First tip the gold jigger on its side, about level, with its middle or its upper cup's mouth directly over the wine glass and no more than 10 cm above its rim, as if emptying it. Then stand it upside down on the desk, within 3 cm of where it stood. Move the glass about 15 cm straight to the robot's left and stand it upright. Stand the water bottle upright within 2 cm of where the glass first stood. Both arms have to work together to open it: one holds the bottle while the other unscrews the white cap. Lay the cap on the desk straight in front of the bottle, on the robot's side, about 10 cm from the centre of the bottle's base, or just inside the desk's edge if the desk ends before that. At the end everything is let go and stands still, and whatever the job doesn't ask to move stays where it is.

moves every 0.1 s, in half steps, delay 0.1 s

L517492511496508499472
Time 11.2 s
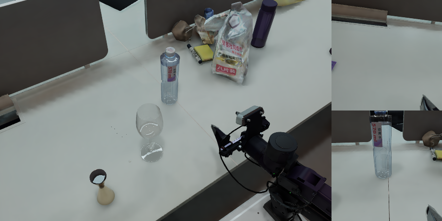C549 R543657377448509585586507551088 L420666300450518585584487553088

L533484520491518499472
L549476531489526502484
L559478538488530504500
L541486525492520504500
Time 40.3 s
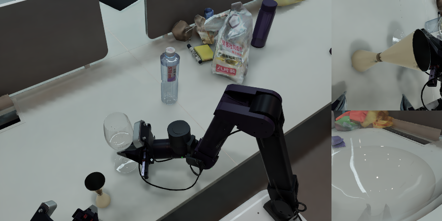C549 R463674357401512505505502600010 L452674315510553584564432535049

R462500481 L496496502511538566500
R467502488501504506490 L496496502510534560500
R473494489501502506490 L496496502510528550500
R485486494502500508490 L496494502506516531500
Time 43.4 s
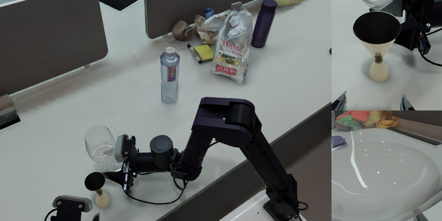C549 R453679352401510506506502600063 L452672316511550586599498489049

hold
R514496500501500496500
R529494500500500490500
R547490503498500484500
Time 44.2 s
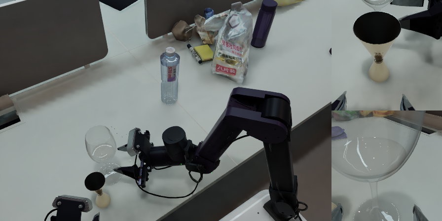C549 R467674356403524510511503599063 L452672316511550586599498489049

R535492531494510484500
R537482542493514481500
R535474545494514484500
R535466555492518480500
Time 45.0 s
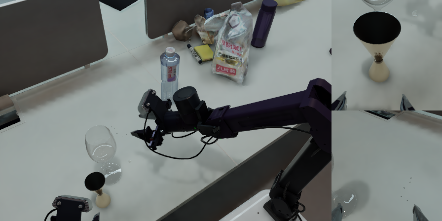C549 R481658377416545529536507593063 L452672316511550586599498489049

R552446574483530472500
R555446571486530471500
R558444571486530471500
R558446568483530472500
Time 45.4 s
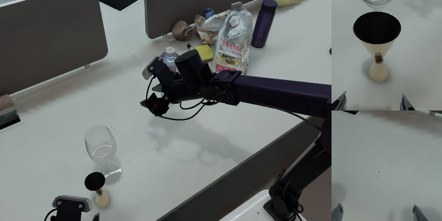C549 R489644393430559541555506584063 L452672316511550586599498489049

R560450568483530472500
R560452565483530472500
R560454565484530474500
R551470554486526478500
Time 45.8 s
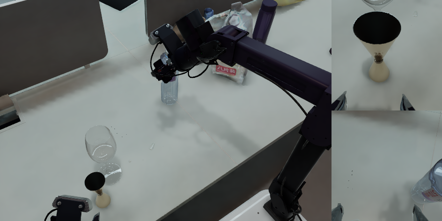C549 R499631407448571548570503571063 L452672316511550586599498489049

R539486539488520482500
R527492528490514486500
R523492523493512488500
R518496512496508492500
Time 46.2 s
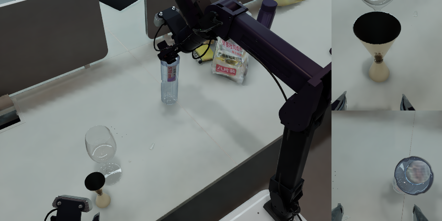C549 R504627415460577549578500563063 L452672316511550586599498489049

R515500510495506494500
R511500512495506494500
R513500513496506495500
R512500511496506495500
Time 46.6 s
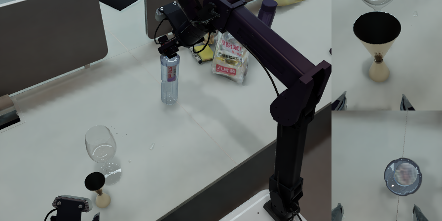C549 R505627418463579549579500561063 L452672316511550586599498489049

R511498512496506495500
R511498512496506495500
R512500511496506495500
R511500505496504495500
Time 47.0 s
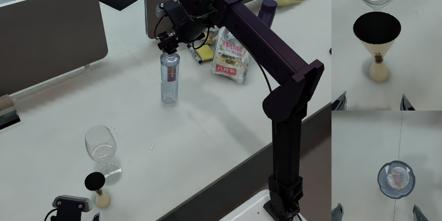C549 R506626421466580549581499558063 L452672316511550586599498489049

R510502500
R507502497
R507502497
R507502497
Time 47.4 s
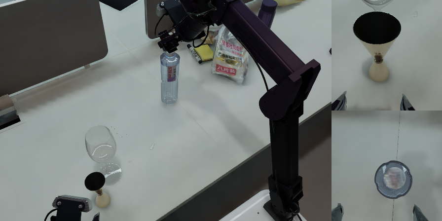C549 R506626421467581549581499558063 L452672316511550586599498489049

R507502497
R506502499
hold
hold
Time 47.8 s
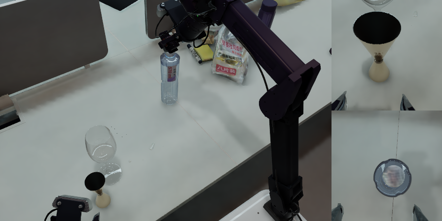C549 R507626421468581548582498558063 L452672316511550586599498489049

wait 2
R500504510500500500491
R502510518500500500491
R500520529500500500494
R494524534
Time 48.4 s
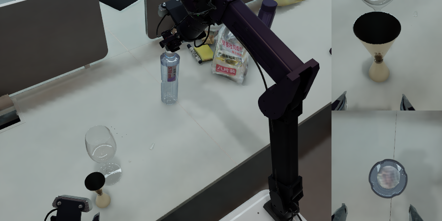C549 R508628423469582548583498556054 L452672316511550586599498489049

R489528534
R487526530
R488516518
R487516513
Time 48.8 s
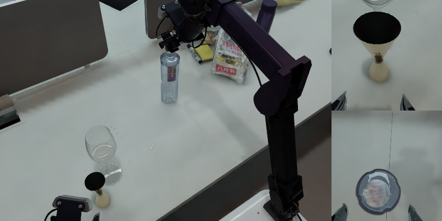C549 R507633429469582548583498556054 L452672316511550586599498489049

R485516512
R487518513
R489516509
R488512507
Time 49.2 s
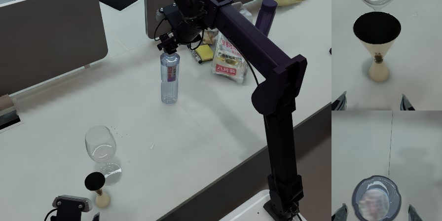C549 R506636431469582548583498556054 L452672316511550586599498489049

R489512509
R487514508
R487514508
R491510506
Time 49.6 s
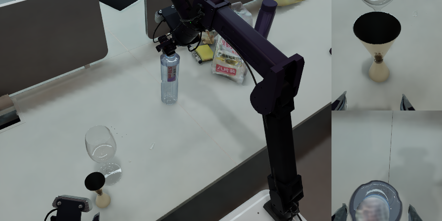C549 R505638432469582549583498556054 L452672316511550586599498489049

R493504503
R494500501
R494500501
R493500500
R493500500
R496500499
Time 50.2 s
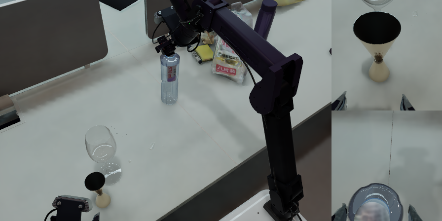C549 R504639432468582549582498557054 L452672316511550586599498489049

hold
hold
hold
R498500499502498501460 L504478505506494502496
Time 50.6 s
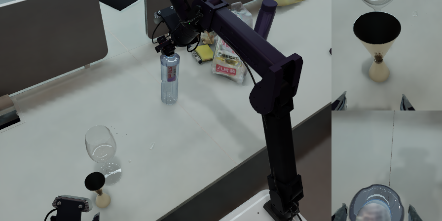C549 R504639432468581548582498557054 L452672316511550586599498489049

R498502499500498500460 L508456510512490501500
R497478493502500501460 L510436521518484502500
R497458486503504502470 L513430528519480501500
R493452471507510504470 L519436540519480501500
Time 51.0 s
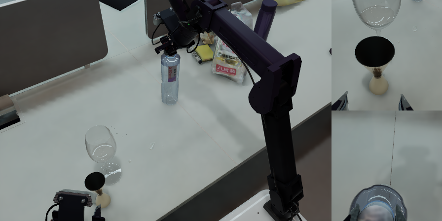C549 R504640431470584546582498557030 L455661320505541591600501494046

R485446461510514507470 L523446547517480500500
R484446470510510510490 L516466537513484499500
R485450461512516511490 L520476538511486498500
R488460451513524509490 L533484544510486500500
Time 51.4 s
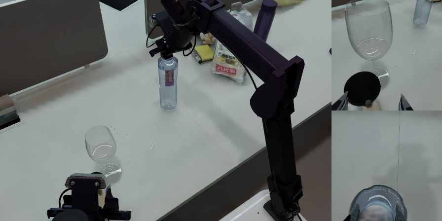C549 R501637422472584547585499553030 L460654327496534594600501503046

R489460452514526507490 L534486542512486501500
R480460450514524512490 L532492539513486499500
R480462448514526512490 L533498537514484497500
R485466447513530509490 L539502536511484498500
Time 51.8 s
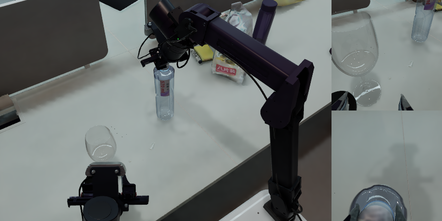C549 R498636408479583551591497542030 L468654335491529595600502509046

R493468471513524509490 L520496523509488497500
R496470471512524508490 L519502522509488497500
R495468461514528507490 L529514529508486498500
R493468447515530506490 L536522532508486498500
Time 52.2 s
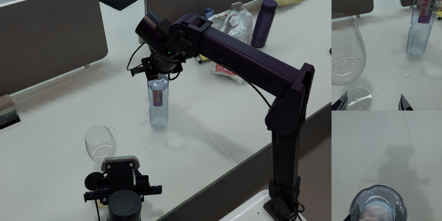C549 R495635398485582555595497531030 L474657340484525595599502516046

R495470465512522508490 L520508521508488498500
R497474469512524508490 L518510524509488497500
R498472464515530506490 L524520533511486498500
R493476454517532504490 L530528535511486498500
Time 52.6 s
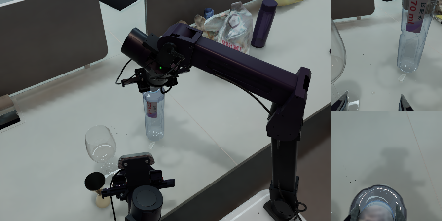C549 R492635386490581557598498520030 L480661346478521595597501523046

R493488454511530505490 L530526535511486498500
R499492470511528505490 L525522534512486496500
R505490486515526503490 L519522530509488497500
R507482500521524502490 L511516522508490498500
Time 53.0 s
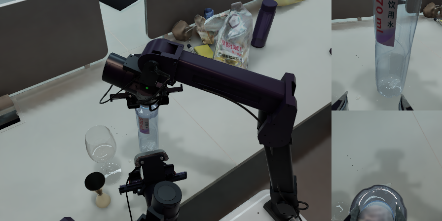C549 R489638374496583555600499508030 L486667353471516595596498529046

R509482508521520502490 L510512517506490499500
R508484513518516502490 L508510513506492499500
R508486513516514501490 L507510512503494499500
R509486516516512501490 L503510509503494499500
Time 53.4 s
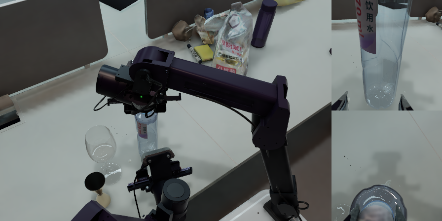C549 R488640372501582557600499500030 L488669356468513594594496533046

R509484516517510500490 L503508507
R507486514516510498490 L503510507502496501500
R507490512516510498490 L503508507503496499500
R508492513513510499490 L503508507
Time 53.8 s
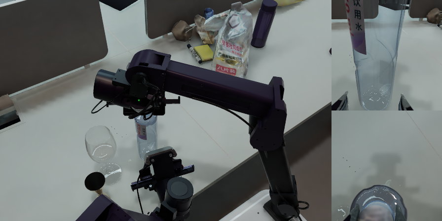C549 R488640372502581558600500497030 L489671358466511593594495535046

R507492514513508499490 L501504503
R507492514511506498490
R507492514511504498490 L497500498
R507492514510504500490 L497500498
